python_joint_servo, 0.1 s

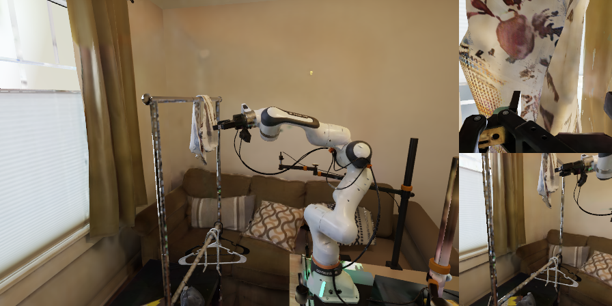R joints 39 -43 -38 -121 24 158 -49, 559 -74 1046, 90 40 -17, -41 91 0, 89. Camera 180 1098 1189, 23 -95 -22, -97 -24 0
arm.servo_j([0.688, -0.745, -0.656, -2.108, 0.414, 2.765, -0.854])
arm.gripper.move(0.089)

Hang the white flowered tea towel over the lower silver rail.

arm.servo_j([0.708, -0.730, -0.670, -2.097, 0.421, 2.774, -0.861])
arm.gripper.move(0.084)
